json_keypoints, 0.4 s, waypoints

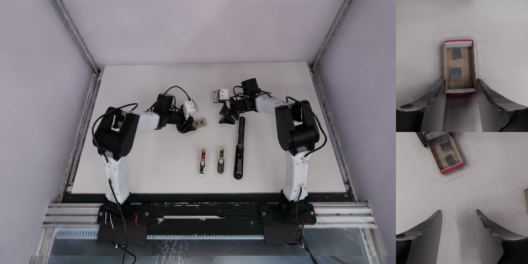R 418 -78 49, 10 84 -54, 99 -9 5, 36. L 397 51 20, 23 -82 -52, -96 -27 0, 35. Camera -167 -6 957, 49 3 -87, 0 -100 -3
{"right": {"points": [405.6, -178.4, 114.3, 390.0, -75.6, 48.0, 446.2, -80.7, 51.0]}, "left": {"points": [369.4, 150.0, 82.2, 370.8, 43.8, 20.0, 423.5, 58.8, 19.8]}}

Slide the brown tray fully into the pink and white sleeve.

{"right": {"points": [400.7, -179.2, 93.6, 372.9, -76.5, 31.8, 428.0, -76.4, 31.6]}, "left": {"points": [369.5, 150.1, 82.2, 372.0, 44.1, 20.1, 422.4, 58.4, 19.9]}}
